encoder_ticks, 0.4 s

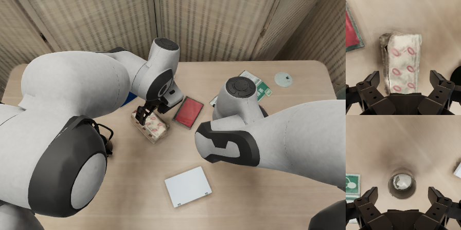R joints -3 6 17 -150 -4 155 102, 418 -147 70, 0 0 -100, -75 66 0, 85. L joints -11 25 -9 -118 13 125 60, 492 99 62, -23 21 -95, -69 65 31, 85. Camera 121 -3 880, 42 2 -91, 2 -100 -2
2010,2111,2237,336,2006,3816,3213,85,1922,2333,1951,704,2191,3471,2727,85

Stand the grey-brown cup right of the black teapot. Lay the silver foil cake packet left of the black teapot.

2020,2172,2216,342,1952,3871,3253,85,1920,2356,1959,684,2205,3518,2716,85
